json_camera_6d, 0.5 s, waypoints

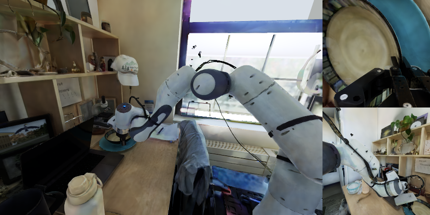R -262 232 865, -24 67 70, 34 74 -59, 10. Camera 546, 4 -95 -31
{"arm": {"position": [-0.262, 0.232, 0.865], "rotation": [0.910, -0.096, 0.402, 0.337, 0.736, -0.587], "gripper": 0.010}}

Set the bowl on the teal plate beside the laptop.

{"arm": {"position": [-0.254, 0.223, 0.854], "rotation": [0.913, -0.089, 0.398, 0.332, 0.730, -0.598], "gripper": 0.080}}
